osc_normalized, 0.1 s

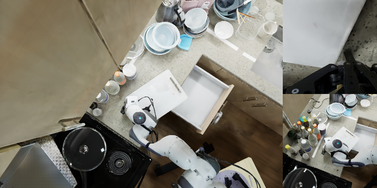R 795 250 14, 36 14 -92, -38 93 -1, 0. Camera 702 173 1436, 7 -3 -100, -44 -90 0

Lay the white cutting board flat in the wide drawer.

[0.000, 0.000, 0.000, 0.000, 0.000, 0.000, 0.99]
